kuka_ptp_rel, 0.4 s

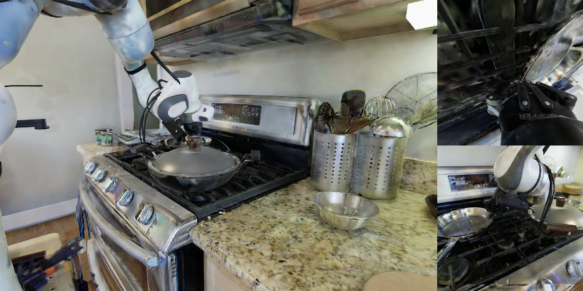R joints 29 32 1 -108 29 172 10, 661 367 71, 41 35 -84, 5 92 40, 4. Camera 93 -455 297, 62 75 -21, 77 -64 0

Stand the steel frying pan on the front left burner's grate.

PTP_REL {A1 -0.37, A2 -0.10, A3 0.40, A4 -0.03, A5 0.03, A6 0.02, A7 0.09}
GRIP(0.4)
